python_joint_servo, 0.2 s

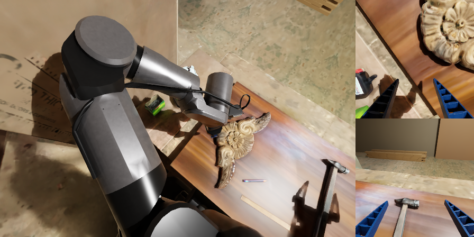R joints 6 -10 -31 -119 114 -53 42, 432 -322 168, 92 24 -30, 25 -97 0, 101. L joints -79 89 -93 -128 -103 -54 -120, 293 265 99, 13 -7 -99, -53 -85 -1, 64. Camera 86 258 726, 23 18 -96, 64 -77 0
right.servo_j([0.112, -0.176, -0.541, -2.076, 1.996, -0.923, 0.728])
right.gripper.move(0.101)
left.servo_j([-1.380, 1.547, -1.624, -2.236, -1.793, -0.937, -2.095])
left.gripper.move(0.064)

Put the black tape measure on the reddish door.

left.servo_j([-1.354, 1.605, -1.635, -2.205, -1.767, -0.887, -2.025])
left.gripper.move(0.071)
